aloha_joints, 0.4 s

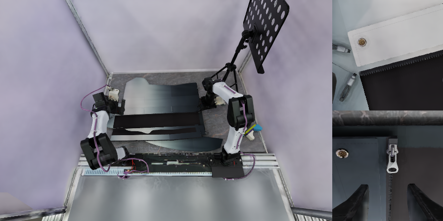R joints 13 111 84 -63 0 100, 344 -188 66, -2 0 -100, -100 -6 2, 32. L joints 20 72 47 -22 19 28, 319 380 126, 71 -9 -70, -22 -97 -10, 87. Camera -174 23 944, 50 3 -87, 1 -100 -3
[0.349, 1.260, 0.823, -0.392, 0.330, 0.490, 1.00, 0.219, 1.942, 1.463, -1.106, 0.004, 1.751, 0.36]

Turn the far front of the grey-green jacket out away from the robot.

[0.346, 1.138, 0.652, -0.247, 0.396, 0.847, 1.00, 0.259, 2.027, 1.484, -1.102, 0.007, 1.749, 0.27]
